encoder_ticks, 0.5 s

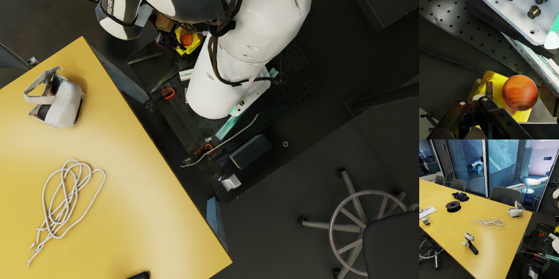R joints -57 -7 -18 -167 -16 127 -5, 15 -180 110, -33 47 -82, 82 57 0, 60. Camera 129 131 997, -1 -2 -100, -85 53 0
1398,1969,1846,147,1866,3490,1987,60

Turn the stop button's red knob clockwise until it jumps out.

1398,1969,1846,147,1868,3490,1987,15
